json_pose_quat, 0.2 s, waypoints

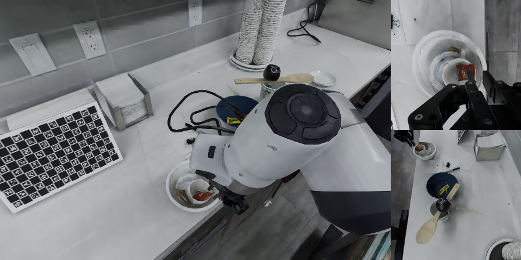R 406 431 105, 29 -3 -96, -95 8 -29, 20. Camera 256 618 570, 53 -43 -73, -63 -78 1
{"arm": {"position": [0.406, 0.431, 0.105], "rotation": [0.099, -0.669, 0.728, -0.108], "gripper": 0.020}}

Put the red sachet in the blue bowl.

{"arm": {"position": [0.413, 0.435, 0.089], "rotation": [0.101, -0.666, 0.732, -0.105]}}
